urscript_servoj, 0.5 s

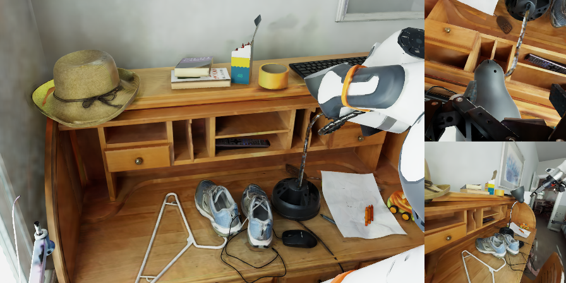R joints 5 -31 -35 -144 -6 160 -35, 489 -269 447, 66 -13 -74, -3 98 -19, 89. Camera -271 269 908, 82 -20 -54, -24 -97 0
servoj([0.0839, -0.5338, -0.6185, -2.5186, -0.1050, 2.7889, -0.6059])
rq_move(0)

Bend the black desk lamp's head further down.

servoj([0.1743, -0.4651, -0.7149, -2.4659, -0.0605, 2.8799, -0.6838])
